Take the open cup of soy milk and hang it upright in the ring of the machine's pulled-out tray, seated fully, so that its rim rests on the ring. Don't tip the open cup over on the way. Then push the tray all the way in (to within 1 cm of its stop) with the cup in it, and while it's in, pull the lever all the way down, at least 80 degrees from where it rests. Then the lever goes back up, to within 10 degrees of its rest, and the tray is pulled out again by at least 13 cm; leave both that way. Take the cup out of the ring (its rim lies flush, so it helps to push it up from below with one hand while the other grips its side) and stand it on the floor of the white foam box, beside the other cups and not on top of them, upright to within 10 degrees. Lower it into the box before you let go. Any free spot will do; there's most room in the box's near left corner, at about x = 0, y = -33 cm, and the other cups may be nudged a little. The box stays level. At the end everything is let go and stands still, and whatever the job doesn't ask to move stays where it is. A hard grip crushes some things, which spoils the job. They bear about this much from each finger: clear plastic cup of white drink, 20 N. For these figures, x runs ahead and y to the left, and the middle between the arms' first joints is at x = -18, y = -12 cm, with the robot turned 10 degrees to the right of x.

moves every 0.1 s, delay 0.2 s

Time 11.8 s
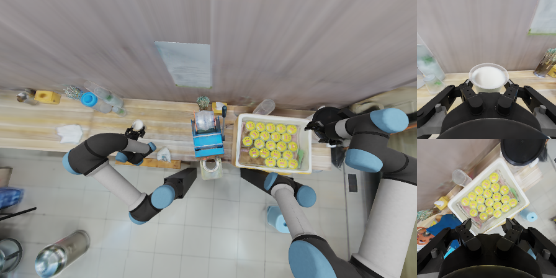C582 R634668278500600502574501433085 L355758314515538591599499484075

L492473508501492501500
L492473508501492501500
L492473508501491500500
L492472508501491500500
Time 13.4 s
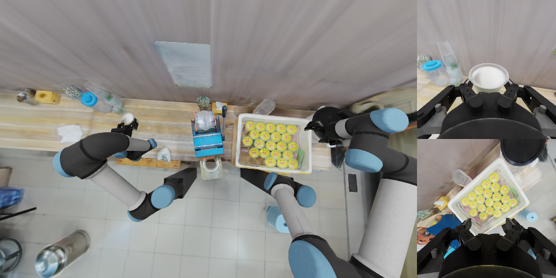C582 R634668278500600502574501433085 L348736322488538592599500513075

L499472505500490500500
L500472504500490500500
L500471504500489500500
L500476503501491500500
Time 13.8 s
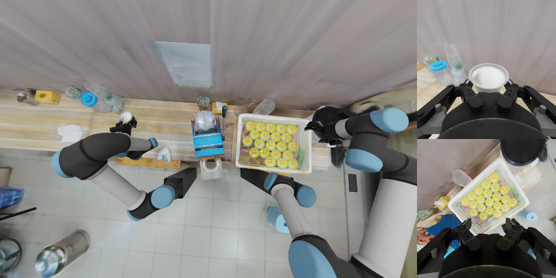C582 R634668278500600502574501433085 L347731323481538590598500521075

L503476502501491500500
L506476501501491500500
L508475500501490500500
L509474499501490500500
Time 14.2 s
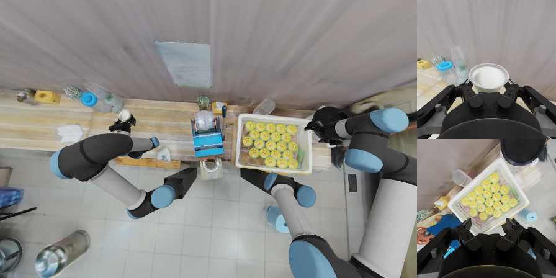C582 R634668278500600502574501433085 L347726324473538588596500529075

L510474498500489500500
L510474498500489500500
L512476497500490500500
L514477496501490500500
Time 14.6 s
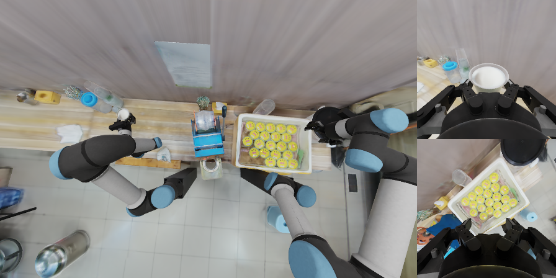C582 R634668278500600502574501433085 L349721324466538586593500537075

L516479495501491500500
L518479494501491500500
L518480493501491500500
L519480493500491500500
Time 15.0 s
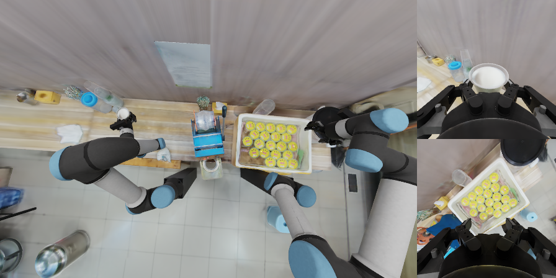C582 R634668278500600502574501433085 L352716323459539583590500544075

L518480493500490500500
L515484494500492500500
L515485494501493500500
L516486493501493500500
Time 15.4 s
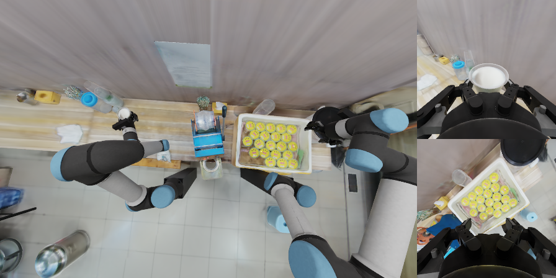C582 R634668278500600502574501433085 L356712322453539579586500551075

L518486493501493499500
L519485492501493499500
L520485492500492499500
L520485491500492500500
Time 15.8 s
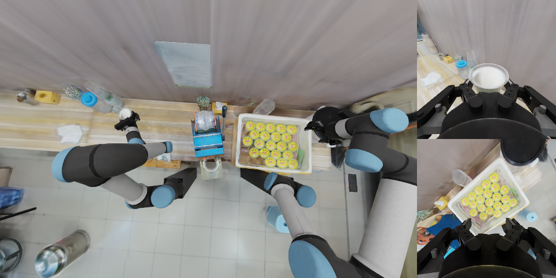C582 R634668278500600502574501433085 L360710320448539576583500556075

L520485491500492500500
L520486491501493500500
L520486491501493500500
L520486491501493500500
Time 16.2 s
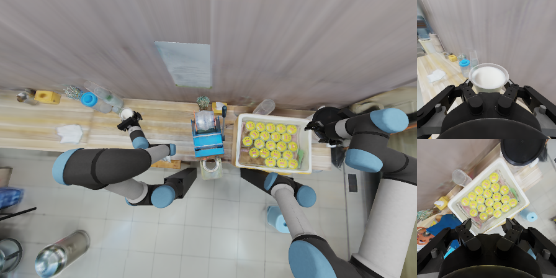C582 R634668278500600502574501433085 L365707319443539572579500561075

L520486491501492500500
L520486491500492500500
L520486491500492500500
L520486491500492500500
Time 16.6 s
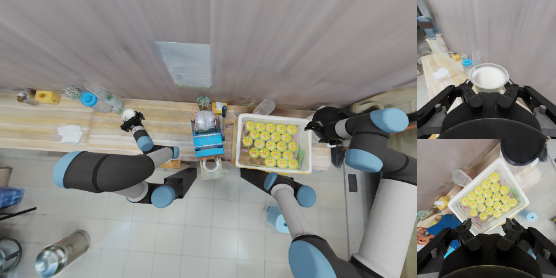C582 R634668278500600502574501433085 L369704317439539569575500566075

L520486491501492500500
L519486491501493499500
L519486491501493499500
L519486491501493499500
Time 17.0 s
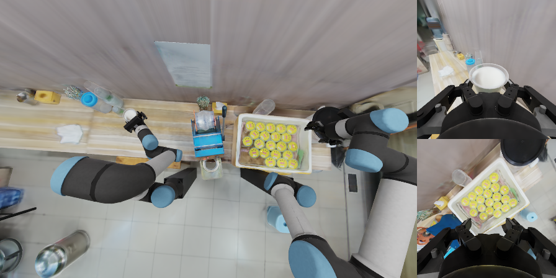C582 R634668278500600502574501433085 L374701315435539565570500571075

L520486491500493500500
L520486491500492500500
L520486490500492500500
L520486490501492500500
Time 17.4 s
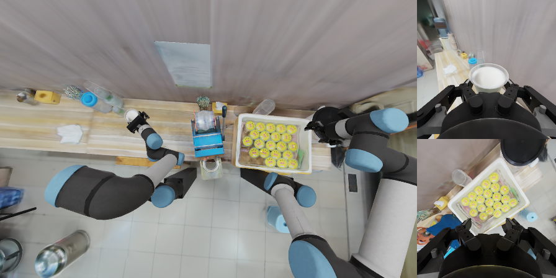C582 R634668278500600502574501433085 L379698313431540561566500575075

L520486490501492500500
L519487491501493500500
L519487491501493500500
L519487491501493500500
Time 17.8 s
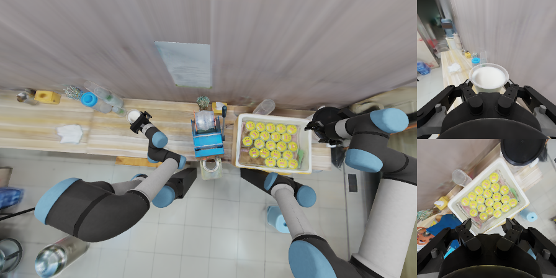C582 R634668278500600502574501433085 L384696311427540556561500579075

L519486491501492500500
L520486491501492500500
L520485491501492500500
L520485491501492500500
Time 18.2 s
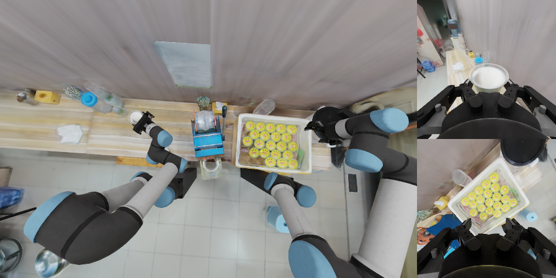C582 R634668278500600502574501433085 L388693309424540551556500583075

L520485492501492499500
L519485492501493499500
L519485492501493499500
L520485492501493499500
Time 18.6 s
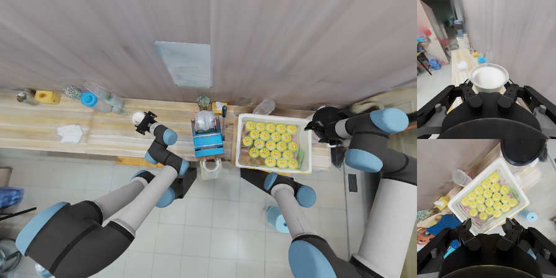C582 R634668278500600502574501433085 L393691307421540546550500587075

L520486492500493500500
L520486491500492500500
L520486491500492500500
L520485491501492499500
